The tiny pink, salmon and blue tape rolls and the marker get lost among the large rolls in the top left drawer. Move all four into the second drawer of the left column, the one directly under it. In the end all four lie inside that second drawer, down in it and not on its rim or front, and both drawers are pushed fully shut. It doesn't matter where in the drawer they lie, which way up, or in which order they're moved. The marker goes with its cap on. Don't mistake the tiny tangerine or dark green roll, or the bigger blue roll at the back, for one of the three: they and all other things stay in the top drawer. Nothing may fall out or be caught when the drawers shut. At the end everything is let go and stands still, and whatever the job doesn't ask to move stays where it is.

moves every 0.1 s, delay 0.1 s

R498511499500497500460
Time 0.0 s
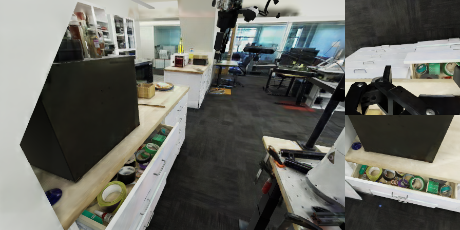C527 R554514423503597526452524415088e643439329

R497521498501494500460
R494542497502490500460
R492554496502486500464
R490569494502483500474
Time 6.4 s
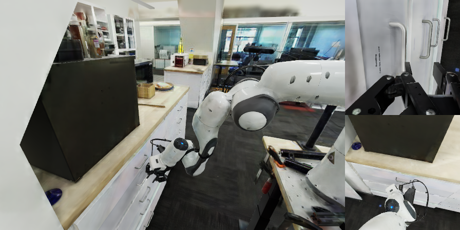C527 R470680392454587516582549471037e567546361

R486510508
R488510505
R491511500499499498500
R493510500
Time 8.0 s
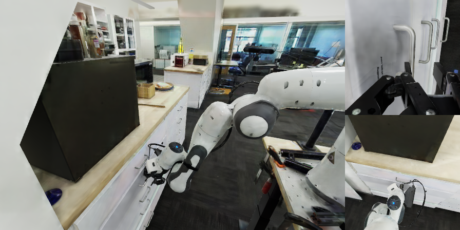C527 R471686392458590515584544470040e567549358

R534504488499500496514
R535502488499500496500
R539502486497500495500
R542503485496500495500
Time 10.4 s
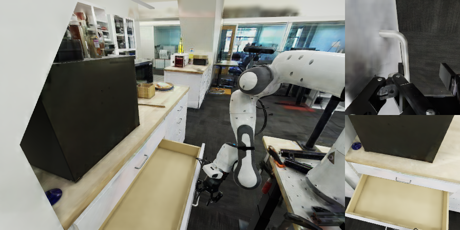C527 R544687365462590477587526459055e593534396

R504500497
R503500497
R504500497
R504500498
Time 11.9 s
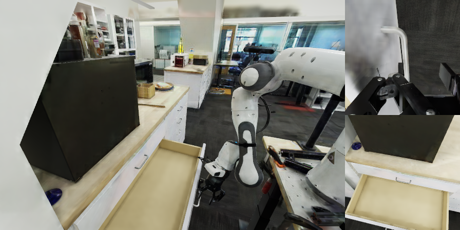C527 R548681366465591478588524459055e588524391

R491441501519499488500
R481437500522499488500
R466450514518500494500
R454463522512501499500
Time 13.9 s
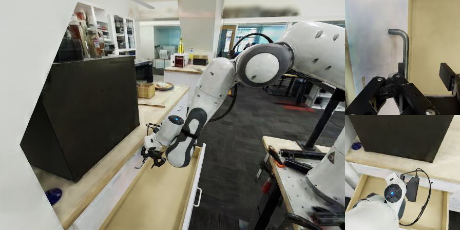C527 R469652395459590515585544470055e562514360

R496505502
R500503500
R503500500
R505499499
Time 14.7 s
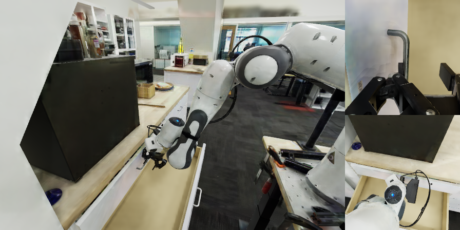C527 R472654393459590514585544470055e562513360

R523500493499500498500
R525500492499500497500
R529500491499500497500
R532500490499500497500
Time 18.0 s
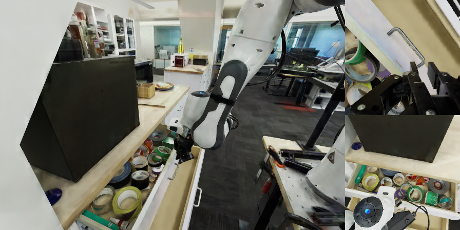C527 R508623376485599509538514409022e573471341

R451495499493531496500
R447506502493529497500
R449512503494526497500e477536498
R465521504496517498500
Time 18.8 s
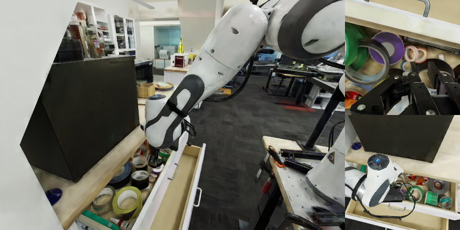C527 R482635375494600503489502401022e562490335

hold
R499499502
hold
hold
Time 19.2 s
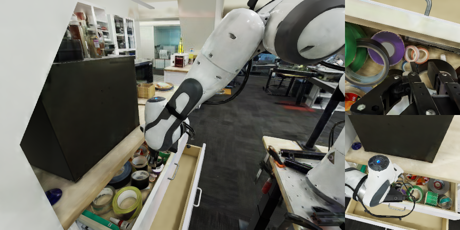C527 R481635376494600503488502401022e561492335

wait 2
R500508500
R499516499501500501500
R498526499
R496529500503500501500
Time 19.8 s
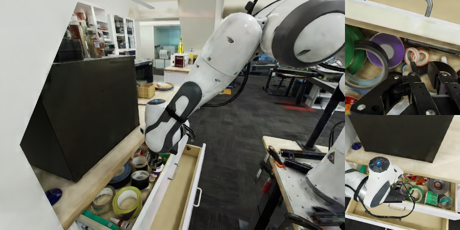C527 R482642375493600504489503401022e560496335

R496524501
R496518502
R498514502
R498514502
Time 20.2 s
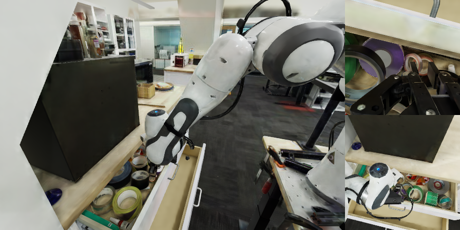C527 R481648375494600505489504401022e558502335

R498512501
R498510501
R498504500500500501478
R498502500500500501478
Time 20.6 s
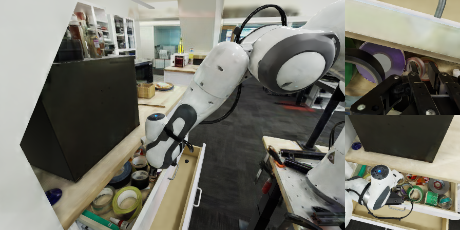C527 R480652375493600505489504401019e558505336

R499501500500500501481
R500501500500500500490
R500501500500500500490
R500501500500500500490
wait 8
R500495500
R501490500
R502480499
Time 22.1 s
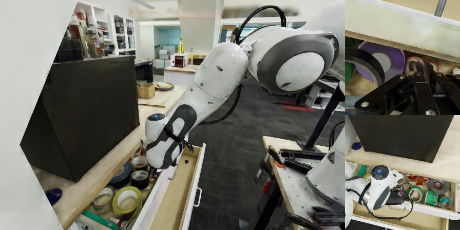C527 R480651375493600505489504401010e558503336

R503473498
R504465498500501500490
R505462498501501501490
R508451496501502502490
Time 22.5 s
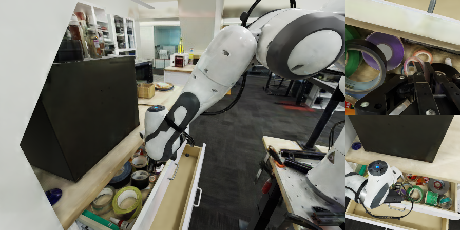C527 R480639375492600505488504401010e561493334

R509442492500503504490
R515448479500504504490
R521461468500504504490
R528485451501505505490
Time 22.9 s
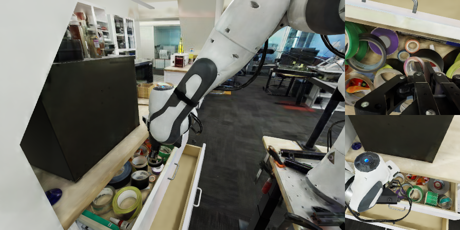C527 R485619367487599505483503402010e568477328

R532496442501505506490
R534503438501505506490
R532505438501505506490
R524519449501503505490
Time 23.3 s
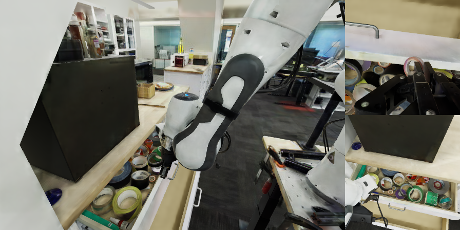C527 R497620342479597508475502403010e573472319

R518533460500502504490
R505554480500502502490
R497565490
R491570496
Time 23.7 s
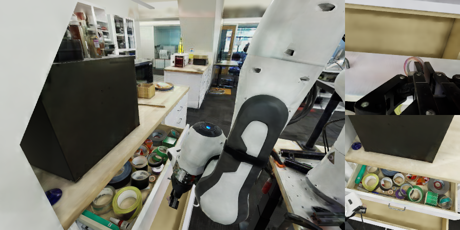C527 R502640331477597509473502404010e567483316

R490569495
R489562497
R488557499
R488550501
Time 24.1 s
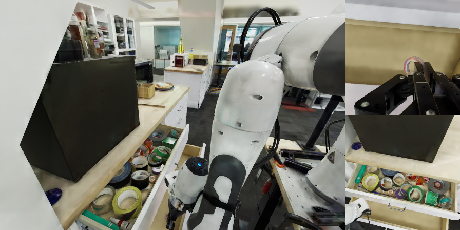C527 R499667330477597509473503404010e558509318

R488547502
R490539502
R491532501
R493519499
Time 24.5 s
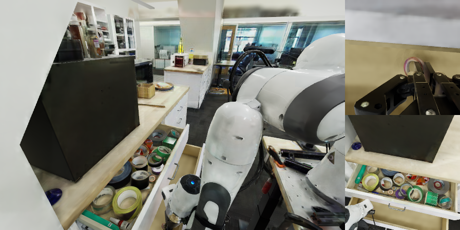C527 R497685331476597509473502404010e557526318

R494513499
R496505500500500501514
R497501500500500501514
R499498500500500500514
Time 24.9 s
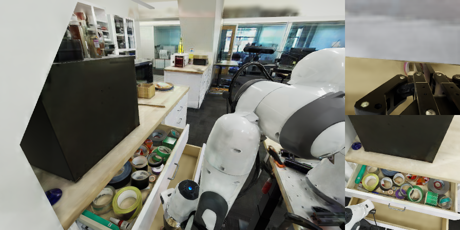C527 R495688332476597509473502404019e557531318

R499498499499500500505
R499498499
R498497499
R499498499
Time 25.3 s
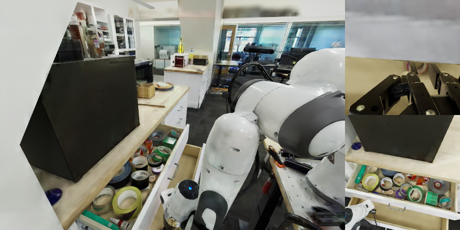C527 R495688332475597508473502404024e557531318

hold
hold
hold
hold
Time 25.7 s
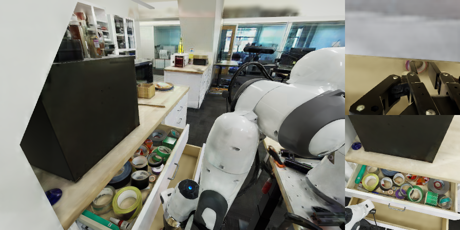C527 R495688331476597508473501404024e557529319

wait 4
R502490500
R503481499
R505462498
R507451498
R511439505500501498493
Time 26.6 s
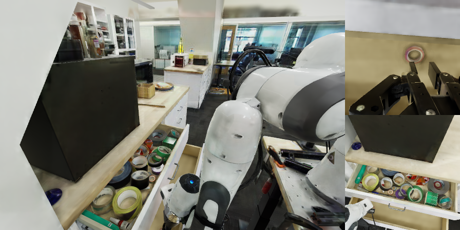C527 R496675331475597508473501404024e557517319

R512435510499501497493
R512434518499501496495
R511436522498502496500
R510438527498503496500
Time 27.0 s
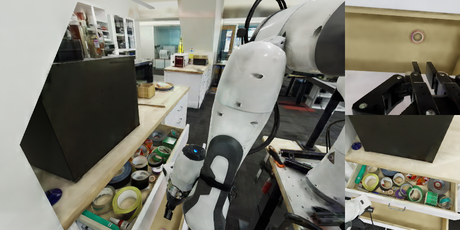C527 R500648338479598508471501404016e562491321

R506438528498502496500
R495449537498502495500
R484461543498502494500
R470480551498503494500
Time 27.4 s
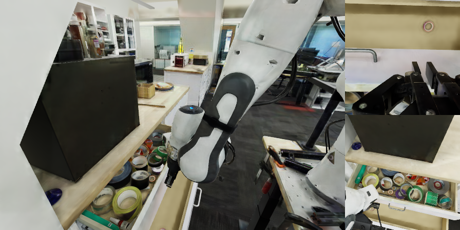C527 R498626353486599505467500406016e569475325

R463491553498503495500e489515523
R462502546498502496500e484525525
R466507542498501496500
R475518524498501497500
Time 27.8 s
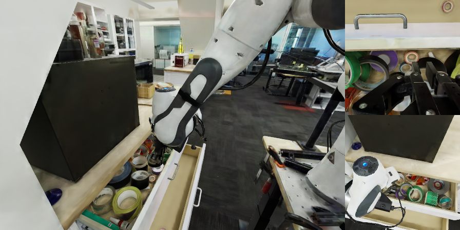C527 R485624373492600503463500407016e566481332

R481527513
R491530504
R493523501
R495508499
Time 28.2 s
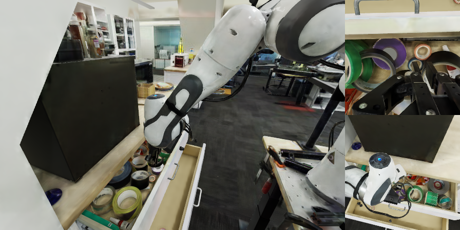C527 R481634377494600503463500407016e562490335

R496502499
R498501499
R498501498
R498501499
R498501499
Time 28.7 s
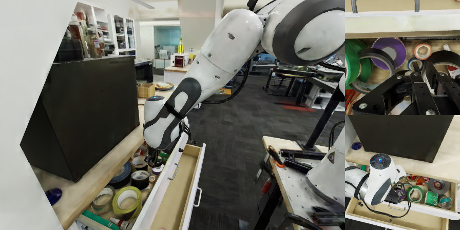C527 R480635376494600502463500407016e561492336

hold
hold
hold
hold
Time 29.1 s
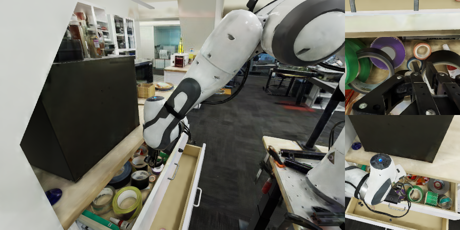C527 R480635376494600502463500407016e561493337

hold
R501509499500500504500
R501517499499500509500
R502528500499500513500
R502531500499499514500
R498526499500499509500
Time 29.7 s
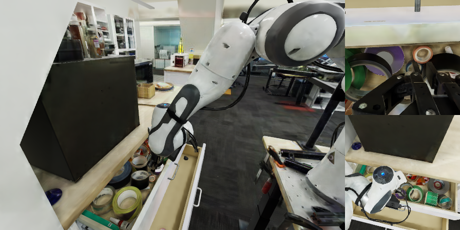C527 R480644376479598500464493407016e561496342

R497520499500500505500
R493514498
R493513499
R497512502
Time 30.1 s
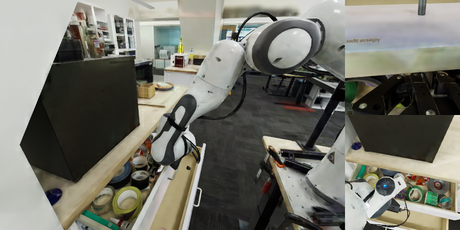C527 R479652376475597500464491407016e560503347

R497509501
R498503500500500500483
R499500499500500500483
R500500500500500500486
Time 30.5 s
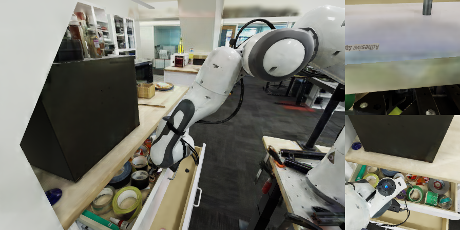C527 R478654376475597500464491407009e559506347

R500500500500500500491
R500500500500500500491
R500500499500500500491
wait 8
R502494500
R503489500
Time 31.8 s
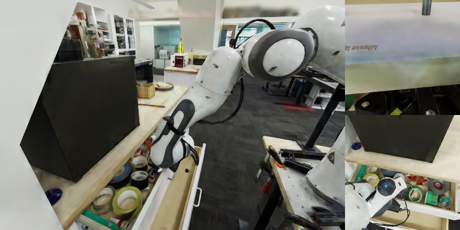C527 R478654376475597500464491407009e560504347

R506479500
R507474500
R510467500500499500491
R512463499
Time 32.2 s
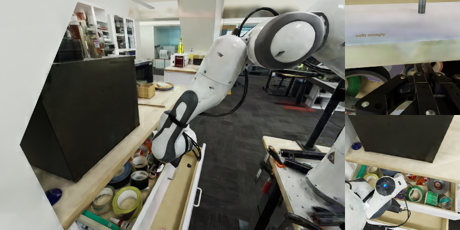C527 R480644376474597501465491407009e562494346

R517450497502499499491
R520440496502498499491
R527446482503497499491
R533461472503497499491
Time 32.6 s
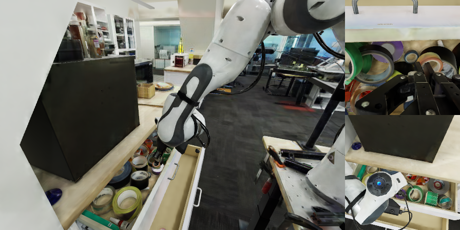C527 R487622373474597502467493406009e569478341

R540487457505497499491
R541500445505497499491
R536518448504498499491
R528530458504498500491
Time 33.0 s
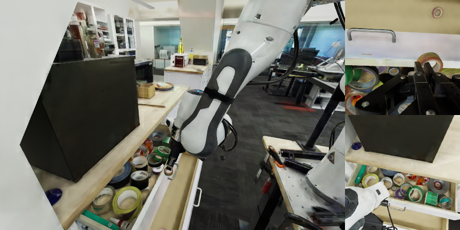C527 R504621353476597507472500404009e573471333

R512553478
R502568488
R493575497
R490574499
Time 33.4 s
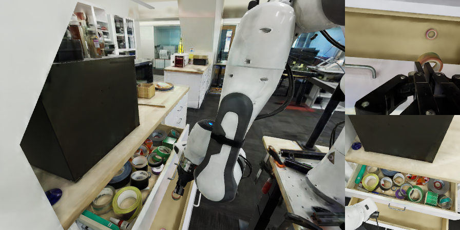C527 R507646346476597509473502404009e564487332

R489567498
R488563500
R487556503
R488552505
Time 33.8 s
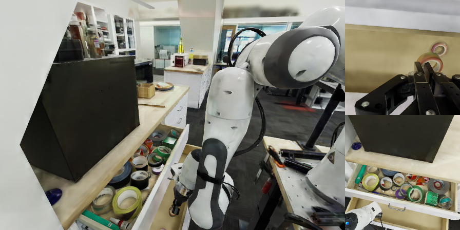C527 R504672346476597508473502404009e557512335

R490543503
R491537503
R493524502
R495517502
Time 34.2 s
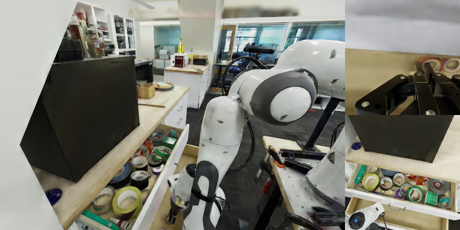C527 R501687346475597508473501404009e556528334

R498508501500500500515
R499503500500500499515
R499500501500500499515
R499500501500500500506
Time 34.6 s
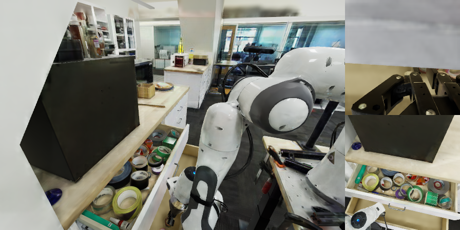C527 R501689347476597508473501404024e557531334

hold
hold
hold
hold
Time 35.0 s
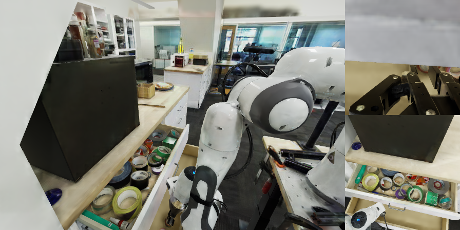C527 R501689347475597508473501404024e557529334

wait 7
R501489499
R503479499
R507459498
R509447498
R511434502500500498490
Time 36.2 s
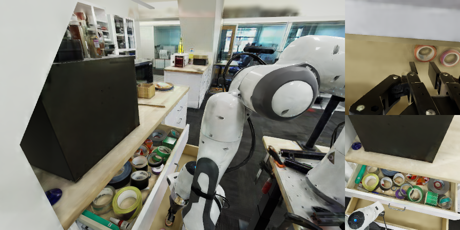C527 R501676347475596509473501404024e557517335

R511429506499500496490
R511428512499500495493
R510428515498500495500
R506433519498500494500
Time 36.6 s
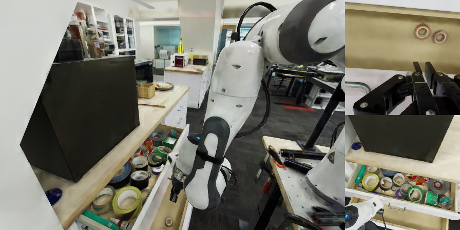C527 R504647351479597507473501404013e563490334

R501436522498500494500
R482451530499501494500
R471466536499501494500
R456486543499500494500e492513509
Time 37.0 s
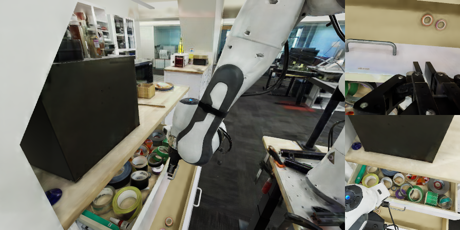C527 R497625362486599505473501404013e569475332

R450494545498500495500e485526519
R452501541498501495500
R456504535498500495500
R468516521499500497500
